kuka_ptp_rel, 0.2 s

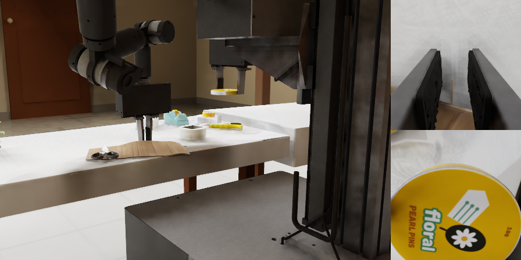R joints 154 -97 35 87 57 -122 -20, 355 -171 150, 1 0 -100, -100 -10 -1, 85. L joints -122 -103 151 -79 -22 104 -68, 383 122 19, 0 -1 -100, 4 -100 1, 15. Camera -644 644 265, 81 -55 -19, -56 -83 0

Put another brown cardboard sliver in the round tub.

R: GRIP(74.2)
L: PTP_REL {A1 0.61, A2 0.05, A3 0.46, A4 -0.92, A5 0.28, A6 0.45, A7 -0.68}
L: GRIP(14.3)
